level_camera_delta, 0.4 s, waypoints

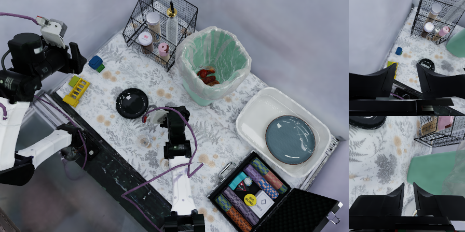R 24 846 235, -10 61 78, 37 -71 60, 26. L -342 663 377, 25 57 78, 96 -1 -29, 59. Camera 963, 0 97 24, 100 0 0

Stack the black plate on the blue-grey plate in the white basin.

R333514466505467499501 L500500500500500500501
